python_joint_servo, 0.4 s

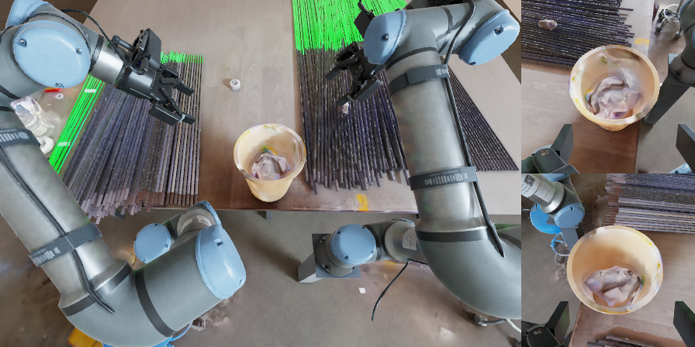R joints -81 -72 -87 -111 130 -92, 327 -216 1322, -12 63 -77, 98 18 0, 88. L joints -57 -58 -87 -142 54 118, 266 134 1336, 12 -63 -77, -98 -17 -1, 87. Camera -155 -43 1789, 46 2 -89, 1 -100 -2
right.servo_j([-1.409, -1.265, -1.526, -1.941, 2.272, -1.609])
right.gripper.move(0.088)
left.servo_j([-1.000, -1.016, -1.526, -2.480, 0.935, 2.058])
left.gripper.move(0.087)

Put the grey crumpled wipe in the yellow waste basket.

right.servo_j([-1.417, -1.268, -1.519, -1.953, 2.272, -1.618])
left.servo_j([-0.977, -1.022, -1.512, -2.505, 0.943, 2.083])
